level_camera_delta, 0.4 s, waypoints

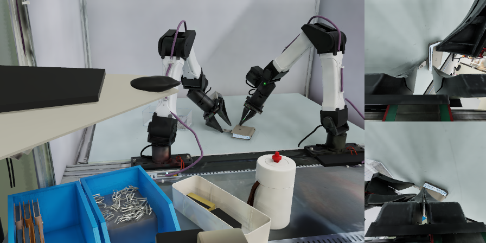R 245 501 1354, -48 87 11, 81 49 -31, 0. L 174 507 1330, 74 67 -1, 65 -72 -26, 40. Camera 534, 0 35 94, 100 0 0

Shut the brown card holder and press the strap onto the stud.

R508516499499501494500 L512489497500498501501
